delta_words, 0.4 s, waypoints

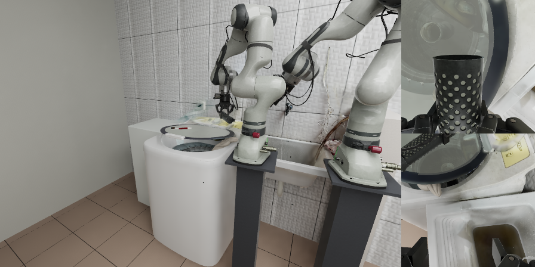R 457 199 1193, -39 85 36, 67 0 74, 80. L 172 307 1345, 0 100 -8, 99 2 13, 50. Camera 513, 0 31 95, 100 1 0

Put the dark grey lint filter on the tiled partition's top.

R right 0 tipaway 0 close 1 L right 113 up 27 near 32 tipaway 3 ccw 28 tipleft 1 close 40
